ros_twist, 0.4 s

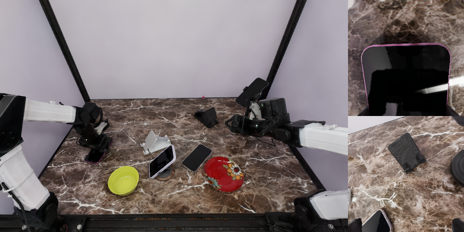R 333 -264 145, 73 35 -58, 15 -92 -37, 95. L 323 353 18, 18 -1 -98, -23 -97 -3, 72. Camera -179 -7 635, 76 1 -65, 0 -100 -2

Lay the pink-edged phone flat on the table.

right_twist: {linear: {x: 0.000, y: 0.000, z: 0.000}, angular: {x: 0.00, y: 0.00, z: 0.00}}
right_gripper: {position: 0.095}
left_twist: {linear: {x: 0.002, y: 0.003, z: 0.000}, angular: {x: -0.01, y: 0.00, z: 0.00}}
left_gripper: {position: 0.030}
